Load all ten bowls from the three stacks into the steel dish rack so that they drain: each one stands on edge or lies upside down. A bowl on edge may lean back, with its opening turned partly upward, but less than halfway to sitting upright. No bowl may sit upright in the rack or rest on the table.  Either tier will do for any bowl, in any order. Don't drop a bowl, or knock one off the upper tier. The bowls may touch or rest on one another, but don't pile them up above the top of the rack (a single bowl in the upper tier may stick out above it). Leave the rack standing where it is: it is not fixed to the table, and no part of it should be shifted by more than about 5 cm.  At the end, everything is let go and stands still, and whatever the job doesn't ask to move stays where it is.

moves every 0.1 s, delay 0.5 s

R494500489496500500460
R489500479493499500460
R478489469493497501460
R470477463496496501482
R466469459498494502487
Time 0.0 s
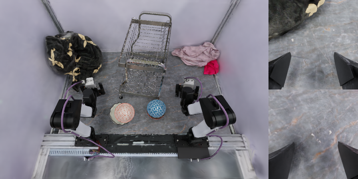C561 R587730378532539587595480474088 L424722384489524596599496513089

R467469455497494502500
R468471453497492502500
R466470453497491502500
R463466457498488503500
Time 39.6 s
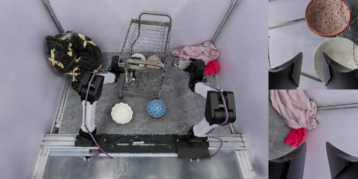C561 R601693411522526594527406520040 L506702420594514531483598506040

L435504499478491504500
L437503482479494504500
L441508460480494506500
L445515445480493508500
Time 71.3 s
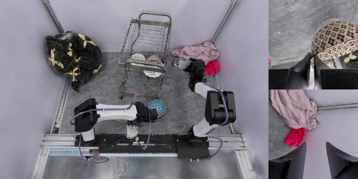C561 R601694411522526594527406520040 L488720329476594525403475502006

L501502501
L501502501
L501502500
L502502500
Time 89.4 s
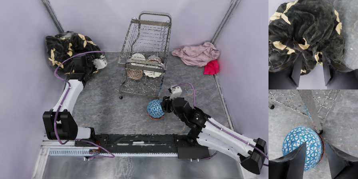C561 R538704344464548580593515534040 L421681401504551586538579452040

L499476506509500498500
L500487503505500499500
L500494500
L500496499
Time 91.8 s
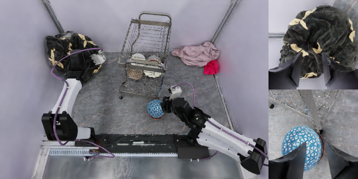C561 R538705343463549579593514534040 L422669405506539592538584462040

R499500505503500502500 L500502500
R498493506503500502500
R498493505503500502500
R499494504
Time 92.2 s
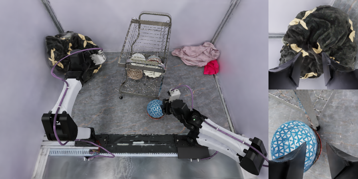C561 R540714343465552578593513534040 L422669405506539592538584461040

R499494504
R499495504502501501460
R499496503501501501460
R500497502501501500474
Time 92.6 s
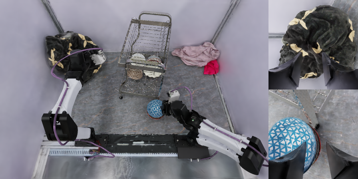C561 R540717343465552578593513534040 L422669404506539592538584461040

R500498501501501500493
R500497501501501500492
R500497501501501500492
R500497501
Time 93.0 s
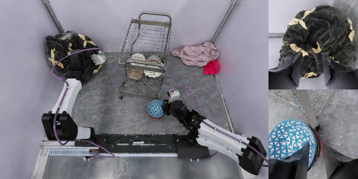C561 R540716344464551578593513534017 L422669404506540592538584461040

R500497501
R501497502
R501497501
R503493499499501499492
R506489496497501497492
R505473496497501497492
R502458496
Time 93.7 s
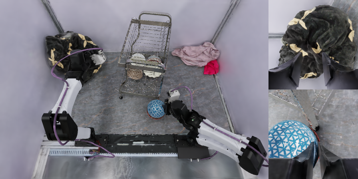C561 R540716344465551579593513534009 L422669404506540592538584461040

R495442500502500503492
R488432504505499507492
R488446504506499508492
R489463503504499508492
R492479502503499506492
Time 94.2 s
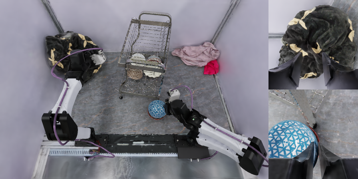C561 R542715343468555577594509532009 L422669404506540592538584461040

R493485501502499505492
R491482502503499507492
R490480503504499508492
R490480504504499508492
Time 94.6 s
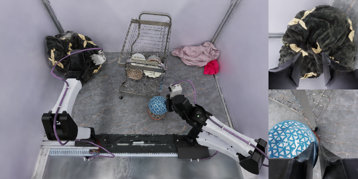C561 R541702344468554578594508532009 L422669404506540592538584461040

R491481504503499508492
R492483503503499507492
R493488502502499506492
R495494501501499504492
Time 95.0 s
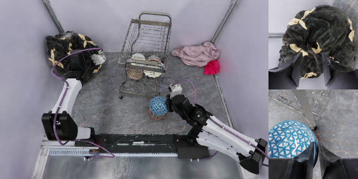C561 R542702343469555577594507533009 L422669404506540592538584461040

R497498501
hold
hold
hold
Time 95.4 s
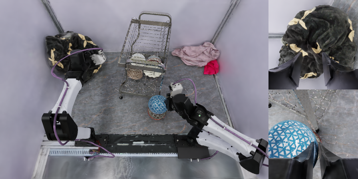C561 R540698344467552579594510533009 L422669404506540592538584461040

hold
hold
R500506502501501500492
R498512503502500502492
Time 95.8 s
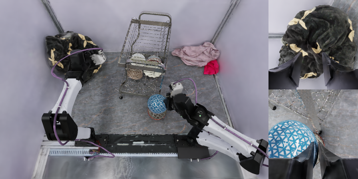C561 R539697344464550579593513534009 L422669404506540592538584461040

R499519503
R501530502
R504538500
R506539500499501497492
R505537500
R505536501
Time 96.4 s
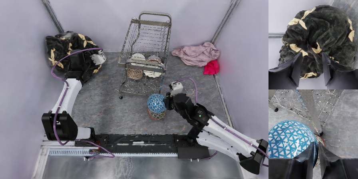C561 R538696345463548579593515535009 L422669404506540592538584461040

R507536500499501497492
R509537498498501495492
R508531498497501495492
R507525498498500495492
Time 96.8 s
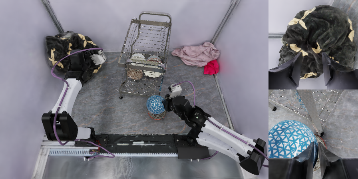C561 R538703345462547580592515535009 L422669404506540592538584461040

R507520498498500496492
R507518498498500496492
R508518497498500496492
R507519496498500495492
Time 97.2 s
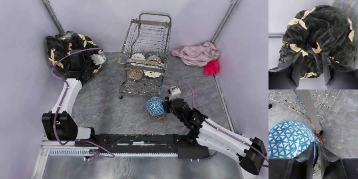C561 R538710345463547580593515534009 L422669404506540592538584461040

R507518496498500495532
R506512497498500496532
R504507498499500497528
R507513495496500495500
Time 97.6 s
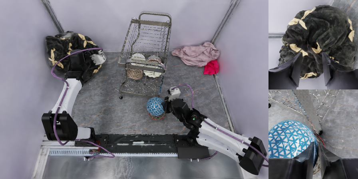C561 R538710346463547580593516534009 L422669404506540592538584461040

R508517494495500493500
R509517494495500493500
R508517494495500493500
R510507492494500492500
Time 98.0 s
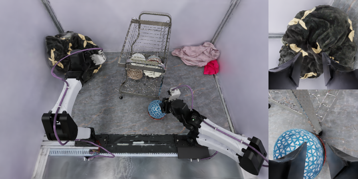C561 R538712346462546580593516534038 L422669404506540592538584461040

R510495491494500493500
R505475495497500497500
R497453501502500502500
R494454504505500504500
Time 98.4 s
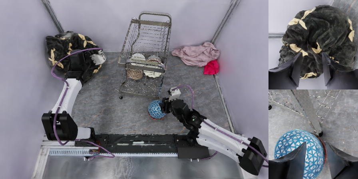C561 R538712346462546581593516534040 L422669404506540592538584461040

R495468503504500504500
R498484501
R499488501
R497486502
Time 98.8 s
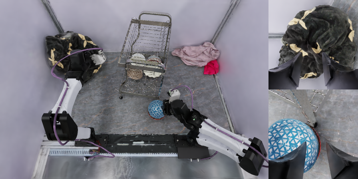C561 R541714343466554577594511533040 L422669404506540592538584461040

R496485502502500502500
R496485502503500502500
R497486503503500503500
R498493502
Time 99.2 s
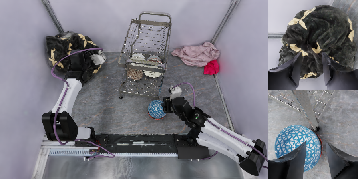C561 R540707344465552578593512534040 L422669404506540592538584461040

R499498500
hold
hold
R497500499501496501500
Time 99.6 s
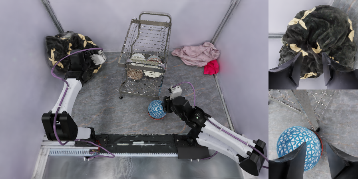C561 R540705344465551578593512533040 L422669404506540592538584461040

R495500498501491502500
R495500499502489503500
R496502499502488504500
R496506499501488503500
R496511497501487502500
R495513496500487502500
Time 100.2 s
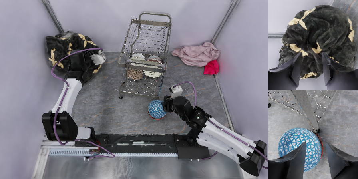C561 R540704344464550579593513534040 L422669404506540592538584461040

R496513496501487502500
R495511496501488503500
R495510496501488503500
R494510496501487502500
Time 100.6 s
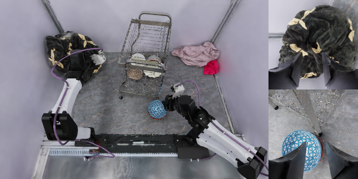C561 R540700345456545578590516541040 L422669404506540592538584461040

R495510496501487502500
R495511496501487502500
R495511495502487503500
R494510495502487503500
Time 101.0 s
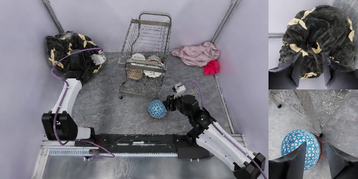C561 R541701345450542576586517548040 L422669404506540592538584461040

R494509495502487503500
R494508497503488504500
R495508499504489504500
R495516500503491503500
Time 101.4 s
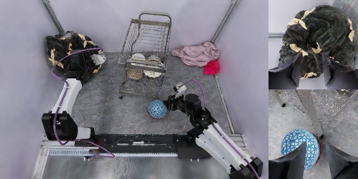C561 R541701346444540573582517554040 L422669404506540592538584461040

R495521501502493502500
R494526501501494502500
R494529501500496501500
R495530499499496501500
